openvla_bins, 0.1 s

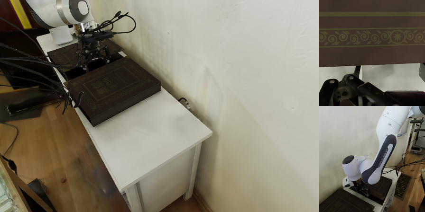R -280 -158 952, 15 86 48, -79 40 -47, 88. Camera 570, -3 -72 -69

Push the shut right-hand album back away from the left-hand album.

130 130 126 128 128 128 254
